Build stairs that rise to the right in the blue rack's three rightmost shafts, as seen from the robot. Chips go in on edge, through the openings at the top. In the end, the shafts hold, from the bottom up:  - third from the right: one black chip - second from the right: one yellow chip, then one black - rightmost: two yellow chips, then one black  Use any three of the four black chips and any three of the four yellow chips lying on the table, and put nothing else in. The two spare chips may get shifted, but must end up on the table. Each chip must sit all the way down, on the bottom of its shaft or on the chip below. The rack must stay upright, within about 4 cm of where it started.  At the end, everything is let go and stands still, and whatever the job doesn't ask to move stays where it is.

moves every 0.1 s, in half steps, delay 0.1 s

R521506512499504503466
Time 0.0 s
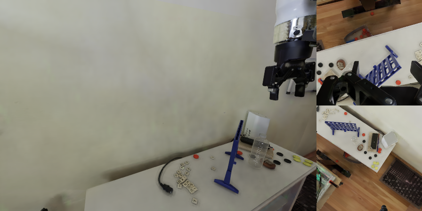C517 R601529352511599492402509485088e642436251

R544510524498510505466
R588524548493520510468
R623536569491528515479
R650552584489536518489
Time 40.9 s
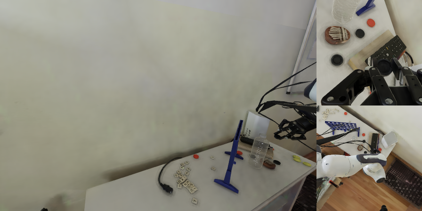C517 R675599421437574524474451583030e664468337

R421398432565408453490
R421402437563406454490
R423404441563404454490
R420404444563402454490
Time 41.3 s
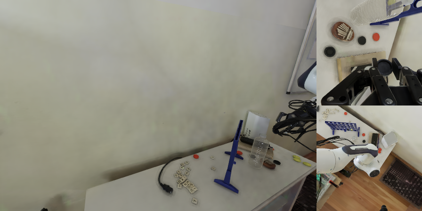C517 R664588415444580520431441541030e655453328

R418406445561402455490
R411406444560400453490
R405406444560398453490
R386406446557398452490
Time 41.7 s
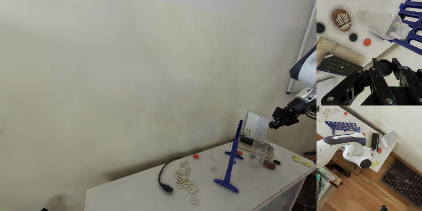C517 R650577410453586519412455483030e646443315

R371404448556398453490
R354416458550406455490
R344428465547414459490
R357458479536434468490
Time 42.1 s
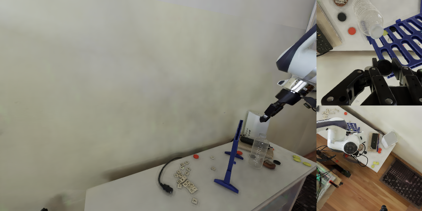C517 R628567406462590521426484434030e638436303

R376482492526452475490
R419502501515472484490
R454512510509484491490
R485510511505492496490
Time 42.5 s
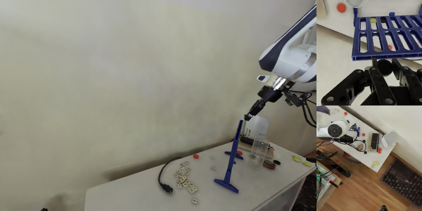C517 R610567404466591523440497420030e633435299

R500506511
R503498512
R502490514
R502488514
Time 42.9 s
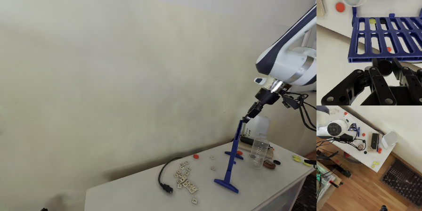C517 R610569404466592522441498420030e633435301

R502486514
R501488513
R500490511
R502494505
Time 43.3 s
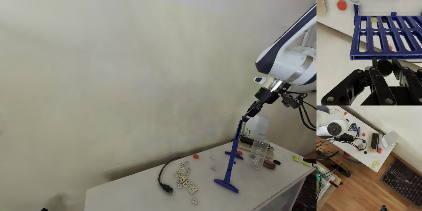C517 R610568405467591524441499419030e633435301

R501496502
hold
hold
R498500496
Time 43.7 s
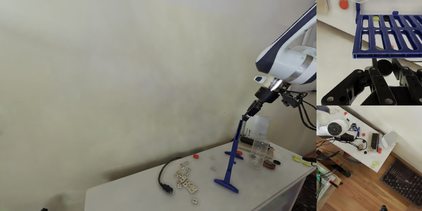C517 R610567406466591524441500419030e633435301

R498500496
R498500496
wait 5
R497508499
R495516502
R494522505
R493528508
R494528511
R494524516
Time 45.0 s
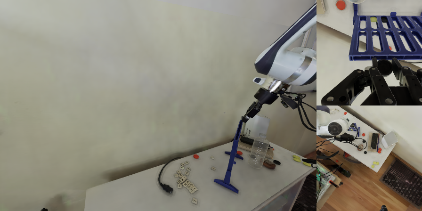C517 R609570405466592522442498419030e633436302

R493520519
R494518520
R496516520
R497516517
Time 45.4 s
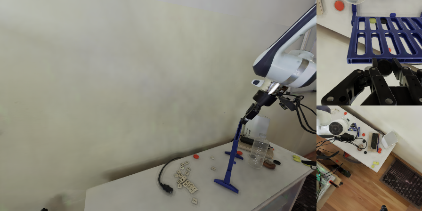C517 R609572405466592521442498418030e633436304

R498512516
R498510516
R500510515
R500510515
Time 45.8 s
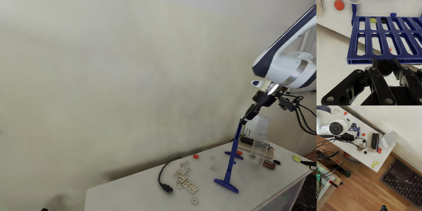C517 R609572405466592521442498418030e633437305

R499510513
R499510512
R499508507
R499508503
